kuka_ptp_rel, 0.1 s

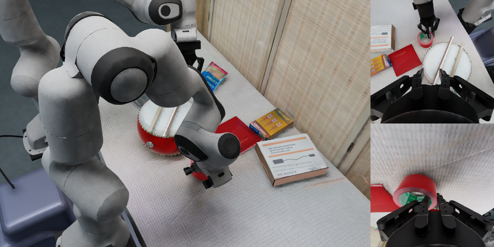R joints 19 6 -16 -156 62 146 -11, 360 -182 43, -1 47 -88, -100 -2 0, 16. L joints -29 -4 13 -133 -27 123 67, 444 43 235, -15 -37 -92, -93 37 0, 40. Camera -10 -750 1006, 34 59 -73, 87 -49 1

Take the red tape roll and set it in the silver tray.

R: PTP_REL {A1 -0.13, A2 -2.21, A3 0.13, A4 0.24, A5 -3.73, A6 -1.02, A7 4.26}
R: GRIP(0.0)
L: PTP_REL {A1 0.11, A2 0.56, A3 -0.04, A4 0.84, A5 -0.83, A6 0.56, A7 -1.51}
L: GRIP(40.3)
